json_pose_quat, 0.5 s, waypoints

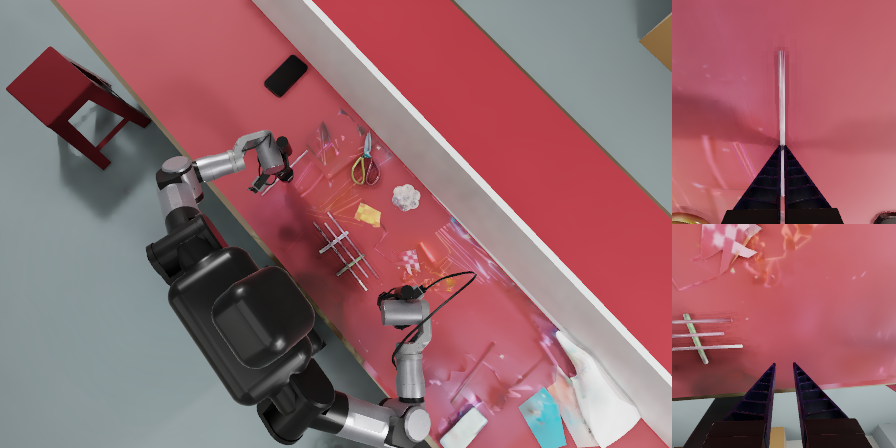R 296 -231 102, 0 0 -100, 0 -100 0, 26. L 300 383 14, 0 0 -100, -16 99 0, 6. Camera 211 -63 1498, 9 12 -99, 80 -60 0
{"right": {"position": [0.296, -0.231, 0.102], "rotation": [0.001, 1.000, -0.002, 0.001], "gripper": 0.026}, "left": {"position": [0.300, 0.383, 0.014], "rotation": [0.001, -0.079, 0.997, 0.000], "gripper": 0.006}}

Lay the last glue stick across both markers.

{"right": {"rotation": [0.002, 1.000, -0.002, 0.001]}, "left": {"position": [0.301, 0.383, 0.052], "rotation": [0.002, -0.078, 0.997, 0.000], "gripper": 0.000}}
